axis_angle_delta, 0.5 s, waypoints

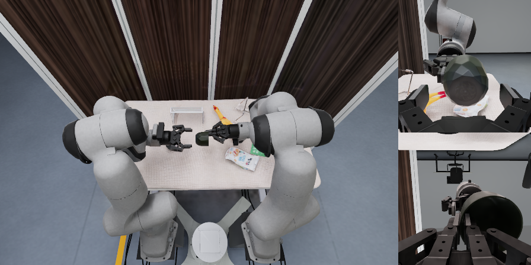R 420 5 198, -6 100 -6, -100 -6 1, 5. L 387 94 204, 1 -100 0, -100 -1 0, 85. Camera -126 37 1099, 52 2 -85, 1 -100 -1

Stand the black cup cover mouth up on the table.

right position: -1.9 -1.4 -3.7; rotation: -1.00 -0.01 0.01 31.8; gripper: 0.0
left position: 2.4 10.3 -5.5; rotation: 0.99 0.05 0.17 12.2; gripper: 8.5
